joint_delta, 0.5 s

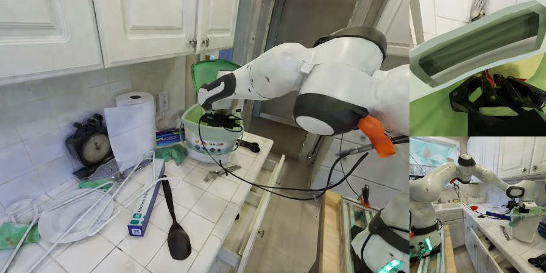R joints -146 -55 119 -100 56 121 35, 628 -189 80, 0 0 -100, 99 16 0, 23. Camera 313 559 586, 40 -77 -50, -86 -50 7

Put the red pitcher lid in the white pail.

R582563366514436373534505
